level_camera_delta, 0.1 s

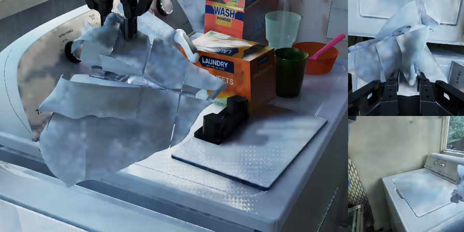R -84 281 802, -1 100 0, -92 0 39, 26. Camera 567, 0 48 88, 100 0 0

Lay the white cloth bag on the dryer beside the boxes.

R509501505499488500490
